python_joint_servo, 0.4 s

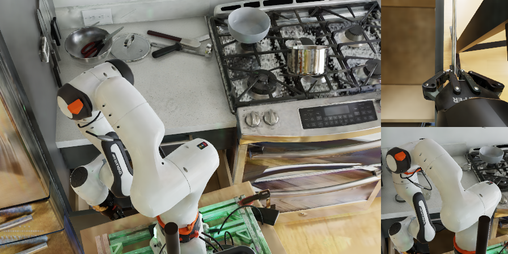R joints 25 61 2 -128 -88 163 34, 245 148 -229, -4 -31 -95, -99 15 0, 13. Camera -626 161 1381, 59 -19 -78, -30 -95 0
arm.servo_j([0.431, 1.072, 0.039, -2.227, -1.544, 2.852, 0.591])
arm.gripper.move(0.013)

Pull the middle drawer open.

arm.servo_j([0.388, 1.083, 0.074, -2.247, -1.450, 2.855, 0.474])
arm.gripper.move(0.000)
